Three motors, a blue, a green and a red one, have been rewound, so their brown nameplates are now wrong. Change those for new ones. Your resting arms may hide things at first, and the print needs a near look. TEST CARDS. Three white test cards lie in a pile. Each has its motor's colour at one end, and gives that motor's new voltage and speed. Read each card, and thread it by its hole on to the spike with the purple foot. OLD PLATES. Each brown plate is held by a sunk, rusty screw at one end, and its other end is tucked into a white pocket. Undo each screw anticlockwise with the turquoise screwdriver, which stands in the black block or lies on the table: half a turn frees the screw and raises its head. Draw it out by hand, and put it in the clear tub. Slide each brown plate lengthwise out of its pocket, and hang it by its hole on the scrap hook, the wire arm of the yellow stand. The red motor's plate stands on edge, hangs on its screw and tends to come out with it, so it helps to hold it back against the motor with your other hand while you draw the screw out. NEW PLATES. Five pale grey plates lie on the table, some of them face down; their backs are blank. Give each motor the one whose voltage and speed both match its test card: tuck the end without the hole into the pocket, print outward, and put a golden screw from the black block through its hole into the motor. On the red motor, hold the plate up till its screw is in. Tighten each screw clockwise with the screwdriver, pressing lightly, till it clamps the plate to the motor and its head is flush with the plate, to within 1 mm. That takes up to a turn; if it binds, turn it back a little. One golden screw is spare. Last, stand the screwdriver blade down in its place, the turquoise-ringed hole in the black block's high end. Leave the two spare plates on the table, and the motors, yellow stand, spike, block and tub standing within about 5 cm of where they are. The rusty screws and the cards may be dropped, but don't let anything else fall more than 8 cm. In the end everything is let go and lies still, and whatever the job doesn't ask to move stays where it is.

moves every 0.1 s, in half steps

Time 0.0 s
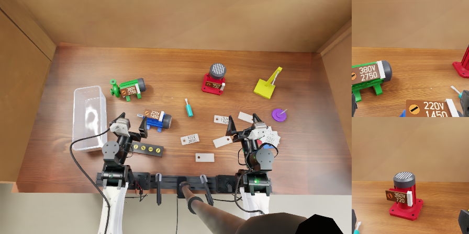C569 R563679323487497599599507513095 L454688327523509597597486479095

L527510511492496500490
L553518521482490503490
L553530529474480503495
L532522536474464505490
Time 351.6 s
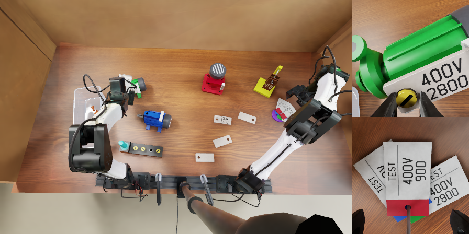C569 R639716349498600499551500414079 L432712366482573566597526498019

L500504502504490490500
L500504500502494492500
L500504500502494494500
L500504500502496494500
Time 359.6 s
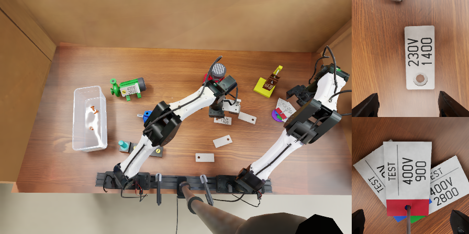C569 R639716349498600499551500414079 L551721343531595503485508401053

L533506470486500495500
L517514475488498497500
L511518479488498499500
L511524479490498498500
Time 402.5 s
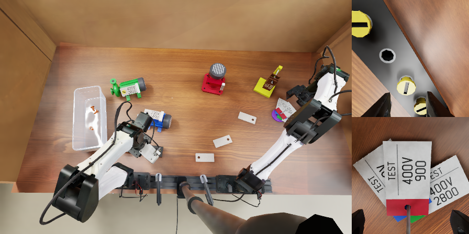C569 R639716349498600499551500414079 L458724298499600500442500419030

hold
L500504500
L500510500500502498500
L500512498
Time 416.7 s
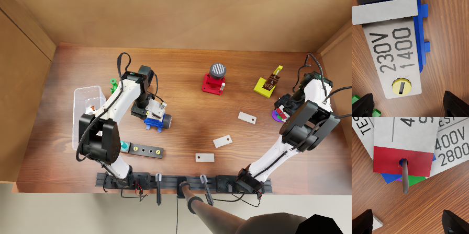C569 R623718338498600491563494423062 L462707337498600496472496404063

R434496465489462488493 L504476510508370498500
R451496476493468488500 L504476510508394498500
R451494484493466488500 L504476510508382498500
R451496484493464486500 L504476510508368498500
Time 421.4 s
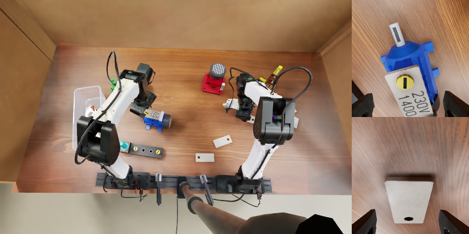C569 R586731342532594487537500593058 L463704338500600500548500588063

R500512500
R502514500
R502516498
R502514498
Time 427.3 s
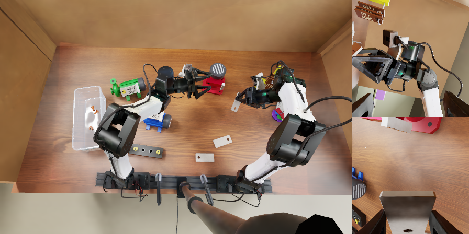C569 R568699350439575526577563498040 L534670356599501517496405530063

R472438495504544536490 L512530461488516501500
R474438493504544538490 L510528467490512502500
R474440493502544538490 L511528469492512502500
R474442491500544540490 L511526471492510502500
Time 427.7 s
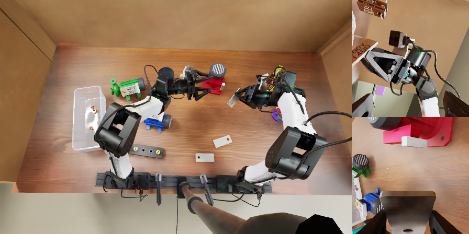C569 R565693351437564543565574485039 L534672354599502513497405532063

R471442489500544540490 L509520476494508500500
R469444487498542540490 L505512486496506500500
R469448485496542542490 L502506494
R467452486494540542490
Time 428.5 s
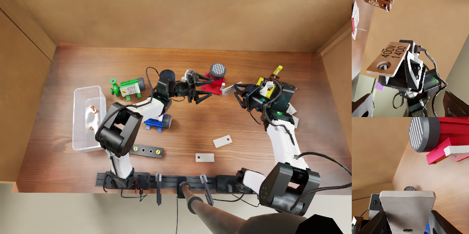C569 R558680353442539572526592471039 L535674351599502510499406535063

R490478492491536526490
R498486492493526516490
R500486494497524514490
R498482496501524512490
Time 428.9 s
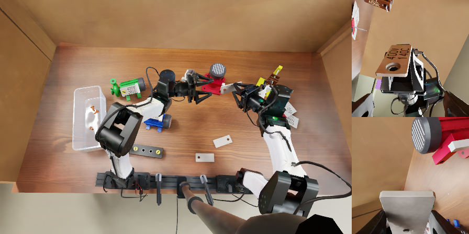C569 R557678353447536577512593465039 L535674351599502510499406535063

R494478494503526514490
R496476494503526514490
R502484494502522508490
R506490494502516504490
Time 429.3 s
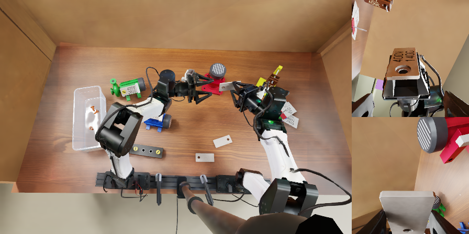C569 R556676353452533581502593464039 L535674351599502510499406535063

R506492492504510500490
R504490492506508498490
R502490490506506498490
R502488490508504496490
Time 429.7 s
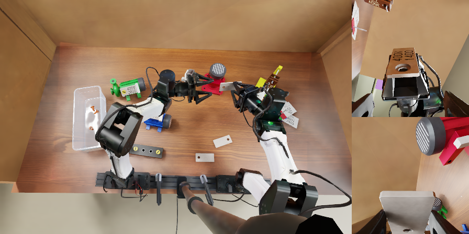C569 R556676353454533583500593464039 L535674351599502510499406535063

R502490494506502498490
R500496496
hold
hold
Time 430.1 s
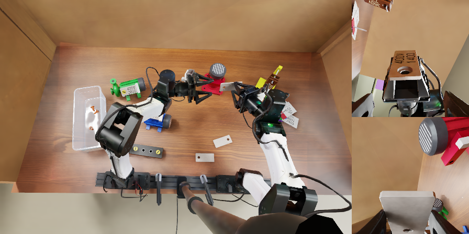C569 R556675352455531584501594465039 L535674351599502510499406535063

hold
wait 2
R506510498500488490490
R512520495499474480490
R514526495499462472490
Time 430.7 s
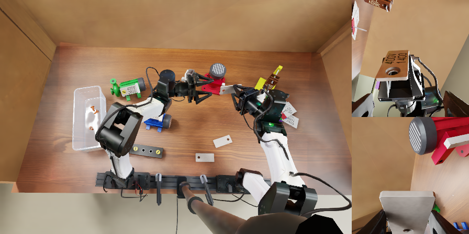C569 R557680351453538579507591460039 L535674351599502510499406535063

R516514503506456468490
R512498505514450467490
R512496503516448467490
R514498505516446467490
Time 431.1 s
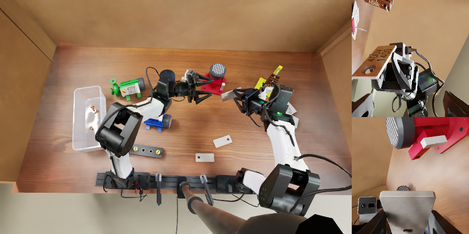C569 R560686349443550565528586458039 L535674351599502510499406535063

R516498507518446467490
R518500509521448469490
R520502509523448469490
R523506511521448469490
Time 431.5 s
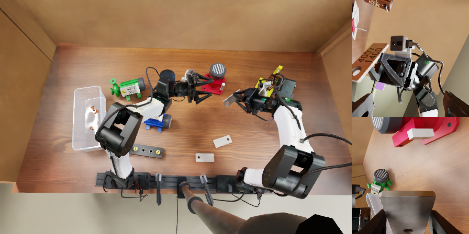C569 R561690347437560549549580466039 L535674351599502510499406535063

R525508513521448469490
R527512513519450469490
R531516511517452469490
R530520509514452467490
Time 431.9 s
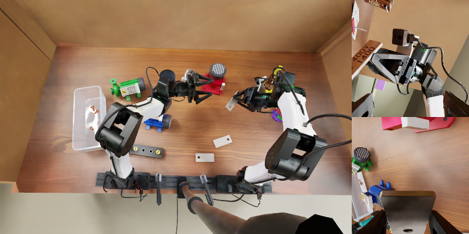C569 R563693346435568533566573481039 L535674351599502510499406535063

R532524508512454467490
R530526509510454467490
R528528507509452470490
R528530507507452470490
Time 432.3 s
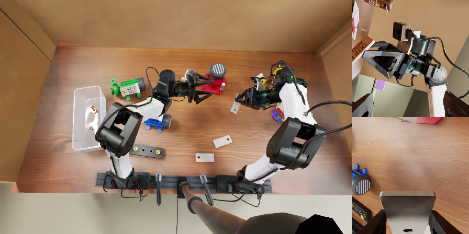C569 R567698346440578520579561498039 L535674351599502510499406535063

R524532505505452470490
R524532505505452470490
R524532503503452470490
R526532501501454470490
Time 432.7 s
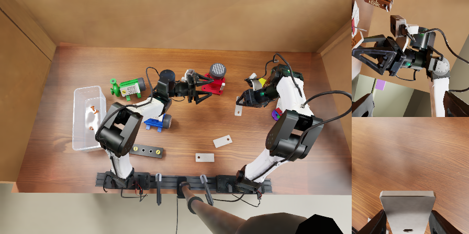C569 R570703345450587508586548518039 L535674351599502510499406535063

R526532501499454470490
R526534501499454470490
R528534501497454470490
R528534499497454470490
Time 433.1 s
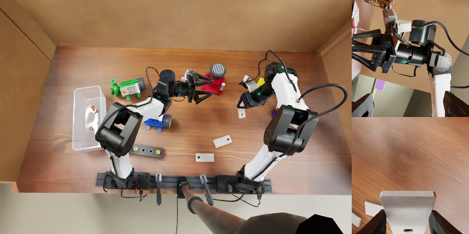C569 R573708345464593497586534537039 L535674351599502510499406535063

R530534499497454470490
R530534499497454470490
R530534501494454468490
R528534501494454468490
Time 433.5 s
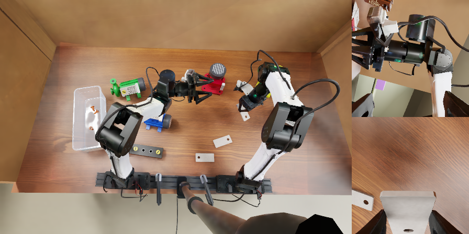C569 R576712343481598489580522555039 L535674351599502510499406535063

R530536503494456468490
R530538499493456470490
R530542491490456468490
R529546485486456469490
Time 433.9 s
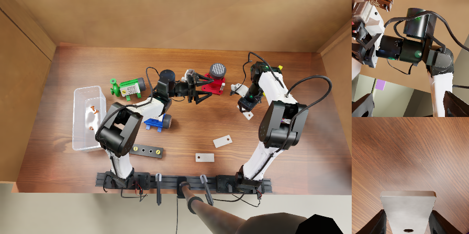C569 R579716345500599488569509572039 L535674351599502510499406535063

R529546483484456469490
R531546484486456469490
R531546482486456467490
R531548480484456467490
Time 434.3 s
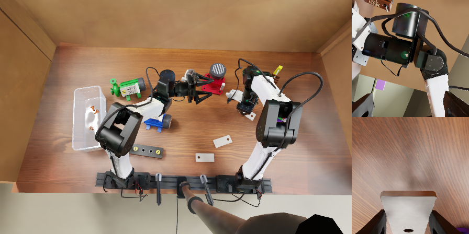C569 R582721344516598489555501584039 L535674351599502510499406535063

R529546483484458469490
R525536483485470477490
R519536483485480485490
R515536487488488491490
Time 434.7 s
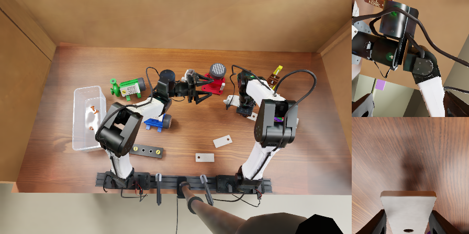C569 R585726344530595491540496592039 L535674351599502510499406535063

R509538488488490493490
R507532486488494495490
R503530486490496496490
R503530488490496496490
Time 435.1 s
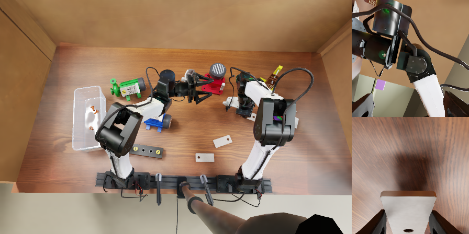C569 R586729344532594491538496593039 L535674351599502510499406535063

R503534486490496498490
R503536486490498498490
R503532486490498498490
R503526486490498498490
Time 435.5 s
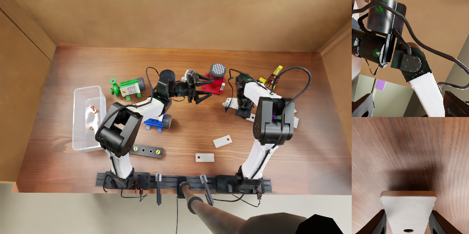C569 R586732344532594491537496593039 L535674351599502510499406535063

R503520486490498498490
R503518486490498498490
R503518486490498498490
R503518486490498498490
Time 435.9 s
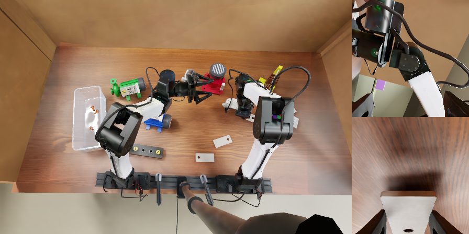C569 R586733343533594490537497593039 L535674351599502510499406535063

R503514488492498498490
R502506492
R502502496
hold
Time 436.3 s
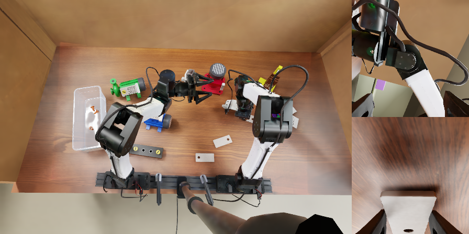C569 R586734342533593488536499593039 L535674351599502510499406535063

hold
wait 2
R500500500500502500517
R500500500500502500517
R500500500500500500512
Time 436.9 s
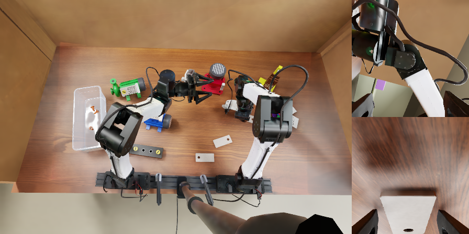C569 R586734342534593488536499593055 L535674351599502510499406535063

hold
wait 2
R500472498
R500444496
R477420485504488502500
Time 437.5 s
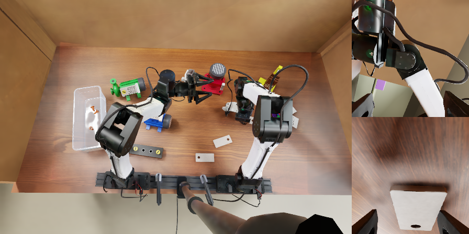C569 R586732338533592481536506593055 L535674351599502510499406535063

R455400484514474501500
R441404475516464503500
R442426457508462502500
R450446450502466502500
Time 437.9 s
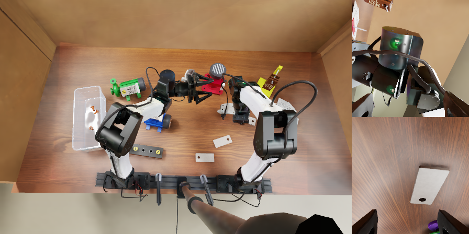C569 R577719333535593492519502598055 L535674351599502510499406535063

R447460446502464502500
R443468447504462502500
R450474452504466502500
R450490452504466502500
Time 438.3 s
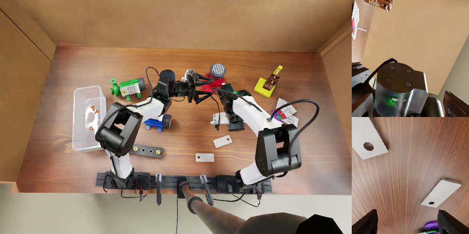C569 R567715324536593498499502600055 L535674351599502510499406535063

R448504450506466504500
R450510454506468504500
R448516458506470504500
R450518460506472504500
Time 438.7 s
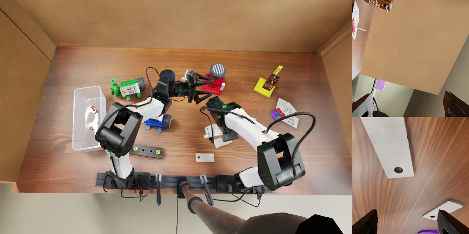C569 R560718316536593504482503598055 L535674351599502510499406535063

R454520462504476506500
R465514472506484506500
R475516485506492506500
R482520493506496508500
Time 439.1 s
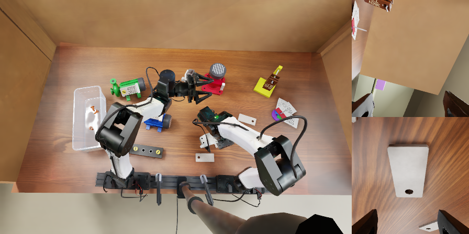C569 R554722310535593509468503595055 L535674351599502510499406535063

R488522495506500508500
R490520492504500506500
R490518492
R490518496
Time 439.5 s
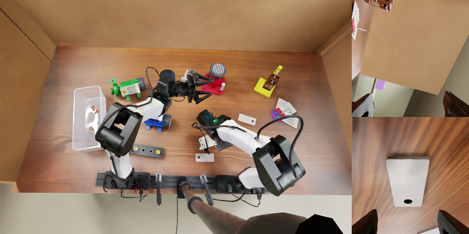C569 R553725309534593511467501594055 L535674351599502510499406535063

R492520494500500504500
R494520494
R492516494
R494510494
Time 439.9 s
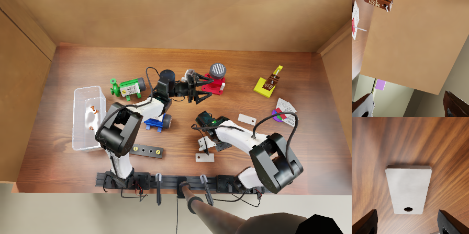C569 R553728309534593511466501594055 L535674351599502510499406535063

R494506496
R494504498
R492504498
R492504498
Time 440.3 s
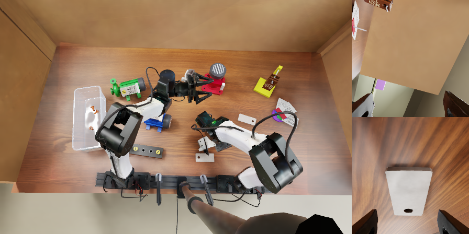C569 R552728309534593511466501594055 L535674351599502510499406535063

R494504496
R496502498
R496500498
hold
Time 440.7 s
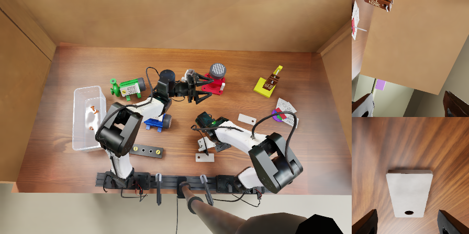C569 R552729309533594511467501594055 L535674351599502510499406535063

hold
hold
R500506502
R500514502
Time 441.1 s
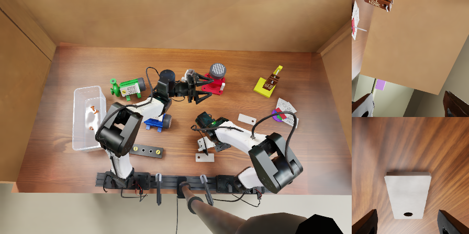C569 R552729309532594512467499594055 L535674351599502510499406535063

R502512500
R504514496
R502518496
R504518496
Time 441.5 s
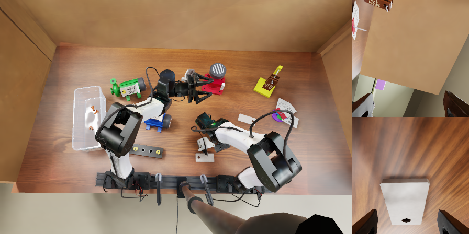C569 R552731309532594513467499594055 L535674351599502510499406535063

R504518496
R504518498
R504518496
R504514496
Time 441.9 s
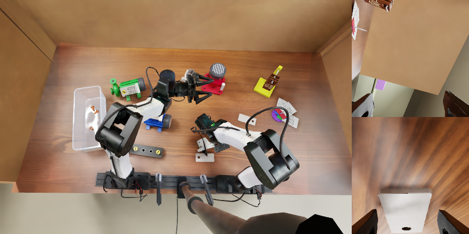C569 R552733309532594512467499594055 L535674351599502510499406535063

R504508496
R502504498
R502504498
R502504498
R502504498
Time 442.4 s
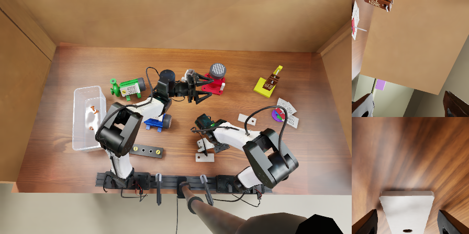C569 R552734309532594512467500594055 L535674351599502510499406535063

hold
hold
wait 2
R500500500500500500493
R500500500500500500493
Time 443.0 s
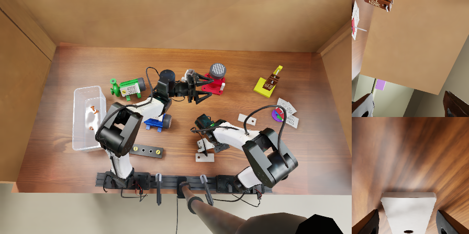C569 R552734309533594511467500594051 L535674351599502510499406535063

R500500500500500502486
R500500500500500502486
R500500500500500502486
R500500500500500500486
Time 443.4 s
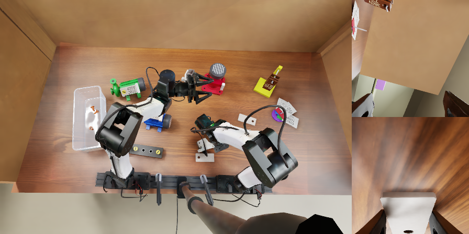C569 R552734309533594511467500594040 L535674351599502510499406535063

R500500500500500500493
R500500500500500502493
R500500500500500500493
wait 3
R502472500
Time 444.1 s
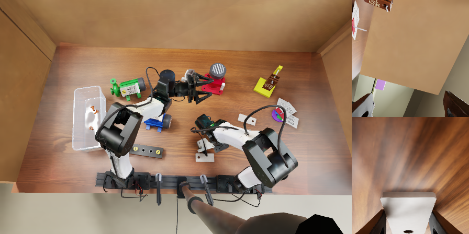C569 R552734308533594511467501594040 L535674351599502510499406535063

R504446500
R507408524512510509490
R503384560529520519490
R508372580537528524490
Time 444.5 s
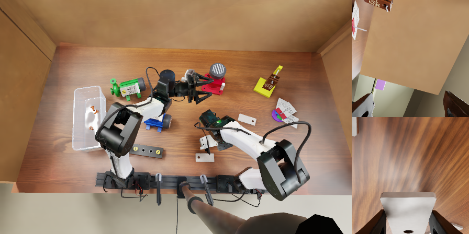C569 R554722310529595512473496596040 L535674351599502510499406535063

R516372579539530522490
R520372575539530522490
R522368573539530522490
R523366571539532522490
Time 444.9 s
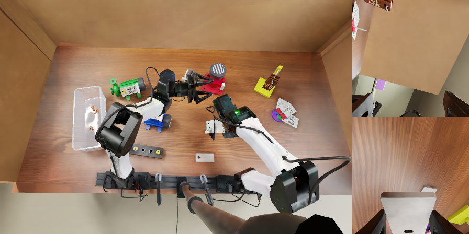C569 R557704321521594525490476597040 L535674351599502510499406535063

R525364571539534524490
R527366567537534524490
R527364565537534524490
R527362561537534524490
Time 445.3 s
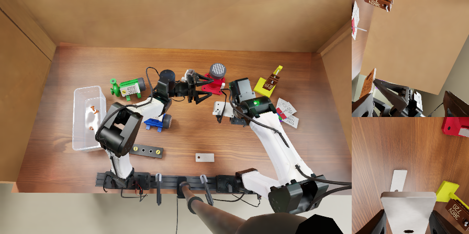C569 R562685331516591539511460591040 L535674351599502510499406535063

R527362561539536524490
R518402541527526517490
R511446521514516509490
R506478506504508506490
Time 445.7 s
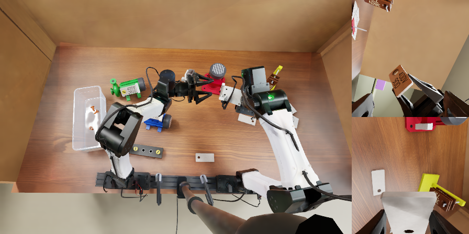C569 R564672337513587548523450583040 L535674351599502510499406535063

R508482504504506504490
R508480504504506502490
R508480504504506502490
R506480504504506500490
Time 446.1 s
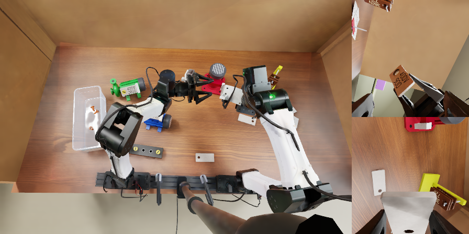C569 R564671338513587548525450583040 L535674351599502510499406535063

R504486504
R504494502
hold
hold
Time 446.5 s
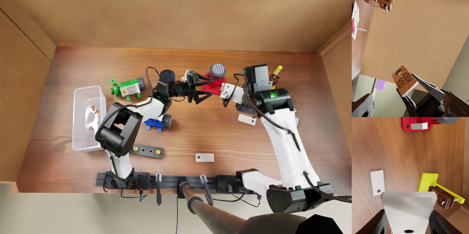C569 R564670338513586549527449582040 L535674351599502510499406535063

hold
hold
hold
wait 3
R500500500507540524490
